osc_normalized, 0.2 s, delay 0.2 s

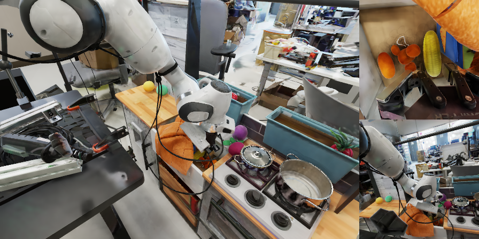R 663 -177 41, 2 14 -99, 7 99 14, 42. Camera 238 -545 633, 50 63 -60, 79 -62 1

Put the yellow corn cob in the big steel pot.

[0.000, 0.000, 0.000, 0.000, 0.000, 0.000, 0.05]
